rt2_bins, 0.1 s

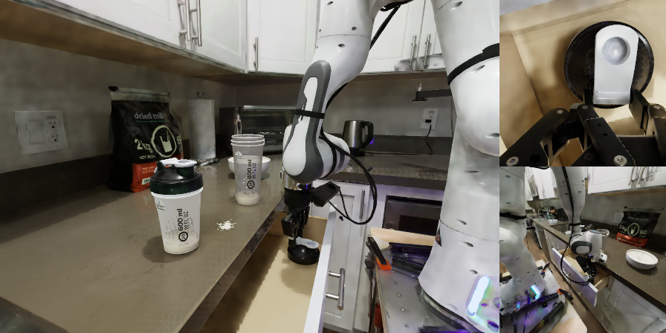R 348 -144 -122, -2 0 -100, 25 97 -1, 41. Camera 228 524 261, 36 -90 -23, -93 -37 0

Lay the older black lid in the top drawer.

0 128 128 128 128 128 128 251
